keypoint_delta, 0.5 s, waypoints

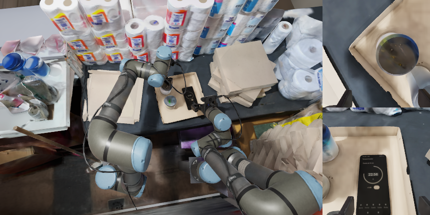R 268 1070 354, -14 77 63, 97 0 23, 88. L 13 1040 467, -3 100 -6, 89 0 -46, 88. Camera 1381, 2 96 28, 100 -2 0

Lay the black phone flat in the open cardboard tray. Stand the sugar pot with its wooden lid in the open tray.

R509480491500500501500500501 L486485492499499501499499501
